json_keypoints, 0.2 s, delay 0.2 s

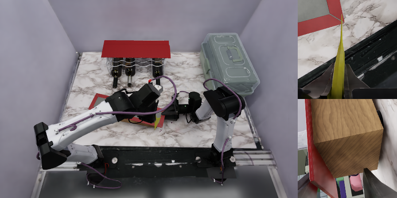R 236 -48 51, 4 99 -15, -13 -14 -98, 46. L 156 18 205, 32 -47 -82, -45 -84 31, 7. Camera -110 43 852, 49 -1 -87, -1 -100 0
{"right": {"points": [231.3, -166.8, 68.3, 240.3, -43.6, 83.2, 231.7, -52.9, 18.3]}, "left": {"points": [118.4, 74.1, 303.9, 150.2, 6.3, 209.1, 162.3, 29.2, 200.7]}}

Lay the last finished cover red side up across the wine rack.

{"right": {"points": [243.0, -162.0, 76.0, 242.9, -39.4, 98.3, 241.2, -45.6, 31.6]}, "left": {"points": [118.5, 73.8, 303.8, 152.0, 9.2, 207.9, 160.9, 26.0, 201.8]}}
